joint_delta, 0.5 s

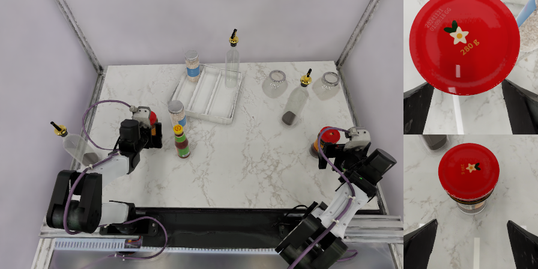R joints -48 44 22 -17 -43 -28, 230 -400 110, 89 4 -46, 4 -100 0, 84. L joints -7 75 23 19 0 1, 336 264 62, 83 -10 -54, -13 -99 -1, 84. Camera -174 0 949, 49 6 -87, 2 -100 -5

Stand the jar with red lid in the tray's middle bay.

R500500500500500500501 L499560540570498498501
